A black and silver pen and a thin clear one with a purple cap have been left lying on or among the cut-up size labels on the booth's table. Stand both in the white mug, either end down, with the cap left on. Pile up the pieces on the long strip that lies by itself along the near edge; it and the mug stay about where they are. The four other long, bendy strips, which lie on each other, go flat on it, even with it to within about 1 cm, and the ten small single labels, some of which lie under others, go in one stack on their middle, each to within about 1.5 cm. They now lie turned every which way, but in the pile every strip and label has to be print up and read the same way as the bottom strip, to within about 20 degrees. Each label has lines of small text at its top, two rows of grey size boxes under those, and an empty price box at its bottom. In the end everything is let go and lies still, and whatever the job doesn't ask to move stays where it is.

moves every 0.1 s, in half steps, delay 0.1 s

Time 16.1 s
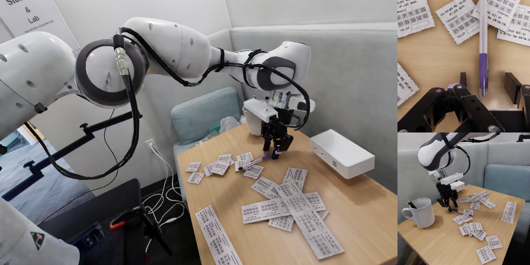C529 R515625390458590488472500596050e447513348

R497502497500498500460
R496504495500500500460
R496504495500500500460
R496502495498500501463
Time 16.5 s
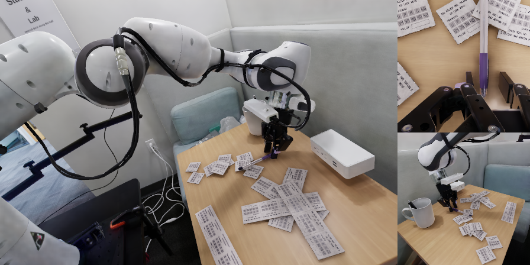C529 R515625390458590488472499596032e447513348

R496500495498500501473
R495502497498500501483
R495502497498500501490
R496502498498500501490
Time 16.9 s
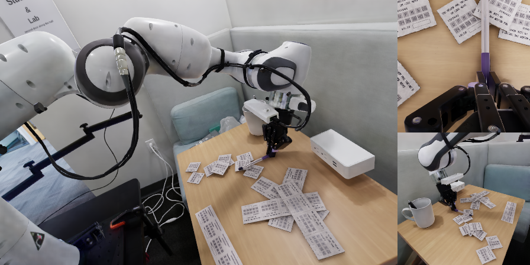C529 R515625389458590488472499596011e447513348

R496502498498500501490
R496502498
R496502498
R496502498
R496502498
R496502498
R496502498
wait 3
R499488498
R500474500
R502426512501496494490
R505378522503492487490
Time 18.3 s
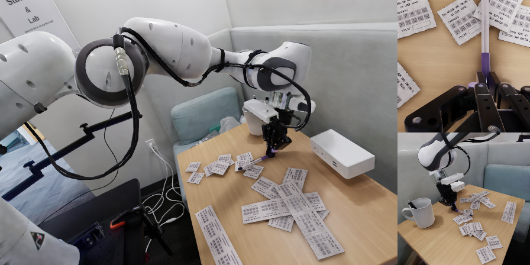C529 R515625389458590488472499596011e447511349

R513322547508480475490
R515282563510472465490
R508276576516462456490
R498286582519456451490
